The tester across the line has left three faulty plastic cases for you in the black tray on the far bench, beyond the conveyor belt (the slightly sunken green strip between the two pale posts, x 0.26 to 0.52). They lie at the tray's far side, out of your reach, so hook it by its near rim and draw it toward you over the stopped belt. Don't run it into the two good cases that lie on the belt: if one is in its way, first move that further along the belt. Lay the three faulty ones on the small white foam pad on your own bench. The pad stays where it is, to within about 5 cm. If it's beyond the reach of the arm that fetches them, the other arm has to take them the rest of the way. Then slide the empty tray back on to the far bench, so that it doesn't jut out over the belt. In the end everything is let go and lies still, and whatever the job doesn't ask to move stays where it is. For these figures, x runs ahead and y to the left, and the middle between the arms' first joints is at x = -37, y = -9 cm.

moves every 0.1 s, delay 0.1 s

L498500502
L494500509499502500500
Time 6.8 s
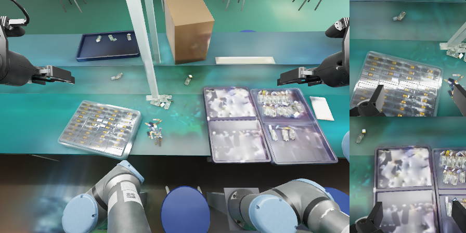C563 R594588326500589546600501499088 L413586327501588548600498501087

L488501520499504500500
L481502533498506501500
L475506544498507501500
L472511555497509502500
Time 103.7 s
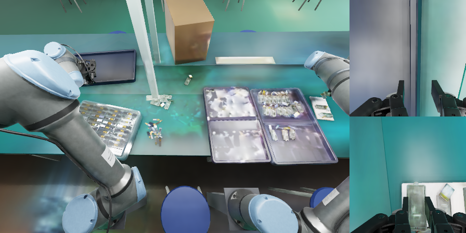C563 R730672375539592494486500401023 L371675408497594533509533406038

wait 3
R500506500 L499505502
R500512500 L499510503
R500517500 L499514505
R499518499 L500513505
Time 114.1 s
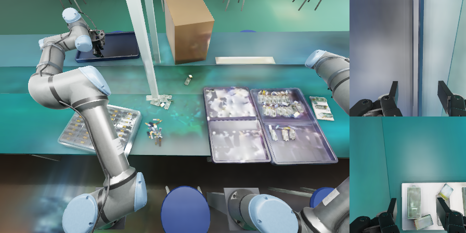C563 R730671375539592494486500401054 L372672466497595532509532406054

done
